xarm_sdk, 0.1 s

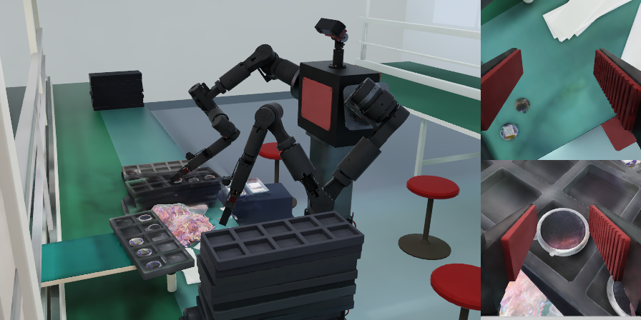R 499 -328 149, 55 -54 -64, -70 -71 0, 44. L 482 293 245, 29 -17 -94, -50 -86 0, 61. Camera 938 1675 970, -32 -88 -34, -94 34 0
right.set_servo_cartesian([498.8, -328.4, 148.6, 179.7, -50.3, -44.5])
right.set_gripper_position(437)
left.set_servo_cartesian([482.0, 292.9, 244.7, 179.7, -19.7, -30.2])
left.set_gripper_position(605)

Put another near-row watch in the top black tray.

right.set_servo_cartesian([499.1, -328.3, 145.7, 180.0, -50.2, -44.8])
right.set_gripper_position(380)
left.set_servo_cartesian([482.0, 292.7, 244.8, 179.8, -19.8, -30.1])
left.set_gripper_position(613)
